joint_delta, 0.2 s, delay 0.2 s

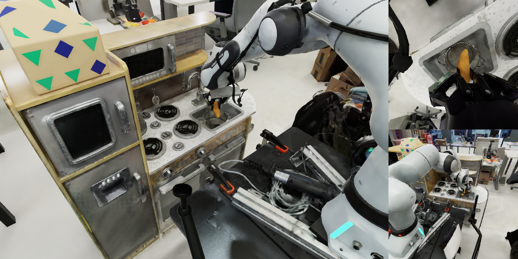R joints -15 72 0 -70 -4 150 13, 724 -191 110, 11 -6 -99, 41 91 -1, 28. Camera 2 465 798, 61 -44 -65, -59 -81 0

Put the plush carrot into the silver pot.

R501598499592501512501472
